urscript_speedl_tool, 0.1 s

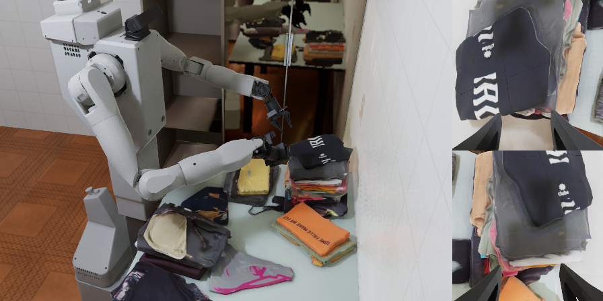R 253 1128 1583, 61 62 49, 77 -61 -20, 53. L 281 1119 1818, 51 70 -50, -81 59 2, 44. Camera 1389, 0 56 83, 100 0 0

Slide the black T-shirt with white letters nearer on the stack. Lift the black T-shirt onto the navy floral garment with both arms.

speedl(in_tool([0.045, 0.058, 0.070, 0.19, 0.08, -0.31]), a=5) # right
rq_move(119) # right
speedl(in_tool([0.000, 0.000, 0.000, 0.00, 0.00, 0.00]), a=5) # left
rq_move(130) # left
